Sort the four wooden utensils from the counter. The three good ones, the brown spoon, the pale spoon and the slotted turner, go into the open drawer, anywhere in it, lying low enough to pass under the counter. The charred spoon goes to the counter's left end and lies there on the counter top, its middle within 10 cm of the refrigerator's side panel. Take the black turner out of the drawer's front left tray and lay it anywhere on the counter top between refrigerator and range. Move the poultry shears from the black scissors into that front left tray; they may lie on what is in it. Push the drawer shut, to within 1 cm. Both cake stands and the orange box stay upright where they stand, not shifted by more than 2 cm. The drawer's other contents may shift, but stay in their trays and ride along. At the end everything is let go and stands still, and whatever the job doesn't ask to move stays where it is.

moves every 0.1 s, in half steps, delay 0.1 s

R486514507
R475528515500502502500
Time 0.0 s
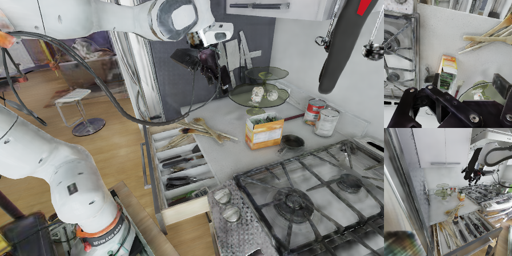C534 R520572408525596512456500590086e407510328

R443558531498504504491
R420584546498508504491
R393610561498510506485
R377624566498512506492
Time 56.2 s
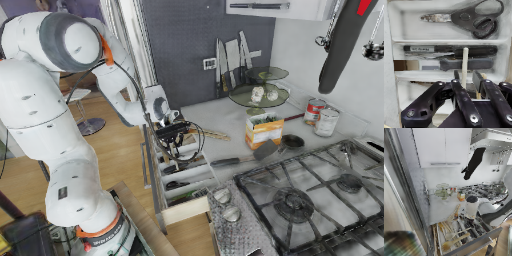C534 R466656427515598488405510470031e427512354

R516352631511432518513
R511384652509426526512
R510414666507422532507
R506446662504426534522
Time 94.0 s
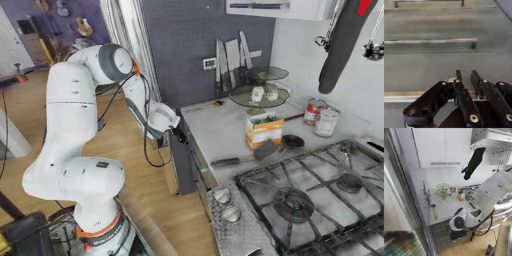C534 R479678472550585514474500597020e428536394

R519516521498494498500
R515516519498494498500
R513516519498494498500
R513516519498494498500
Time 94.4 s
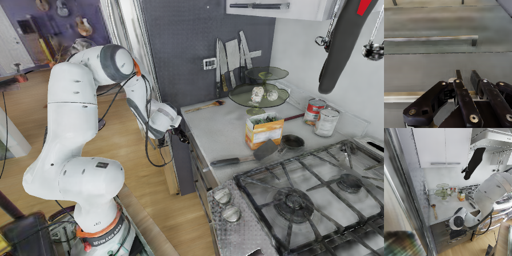C534 R480678473551585514474500597020e428537394

R511514518
R511514512
R508508506
R506502502
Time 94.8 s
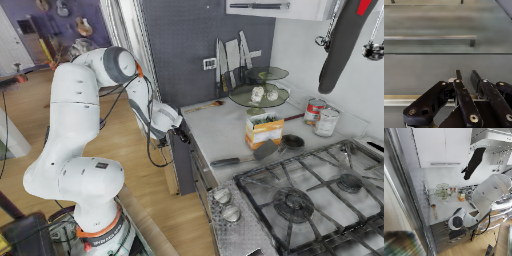C534 R481680475551585514472501596020e429539395

R504496500
R502494500
R502494500
R502494500
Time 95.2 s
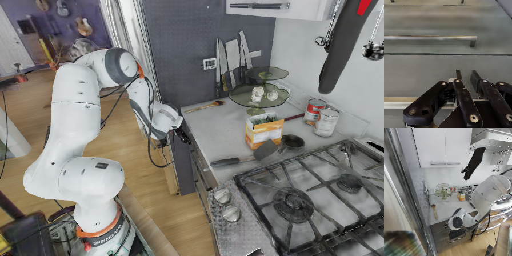C534 R482681475551585514471501596020e430540396

R482494493
R461494488
R423482476500502504500
R384472461500502508500
R374432452495504522529
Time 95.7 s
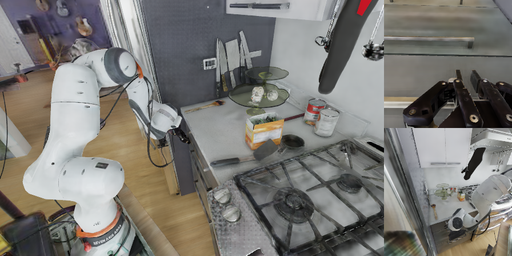C534 R478681476550585516470501595020e429538395

R381396443490506535529
R409380440486506539540
R431378439486502537540
R449408436485502529540
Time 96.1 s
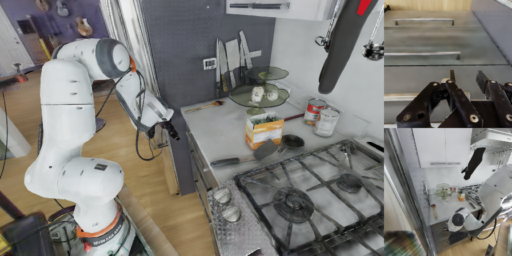C534 R464668476537592513471498596044e428529386

R453440440487500523538
R459476446489500517530
R464498454490500510521
R468508459492502508513
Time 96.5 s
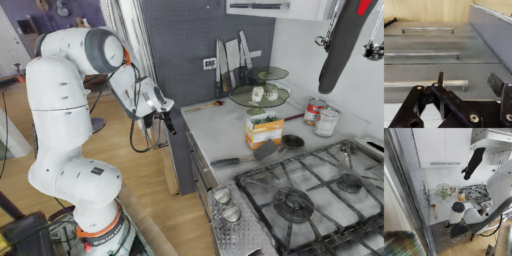C534 R461657473528595511471497596078e429522376

R472510463492502506500
R472508467492502506500
R475506469494502506500
R479504473494502504500
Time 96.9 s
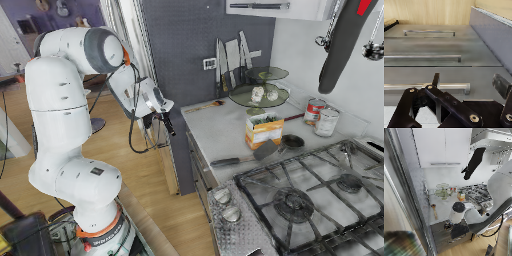C534 R460658471527596510471498596087e429522376

R487500481
R493496488
R498496496
hold
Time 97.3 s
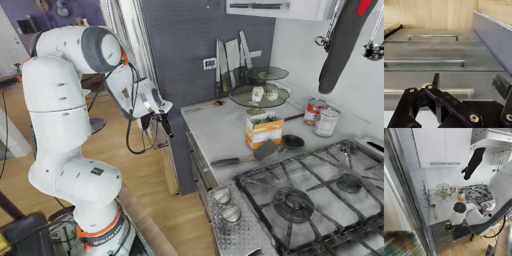C534 R458658468525596507472500596087e429521374

hold
R500502504
R500504504
R500504504
R500504504
R500504504
R502504504
R502504504
R502504502
R502502502
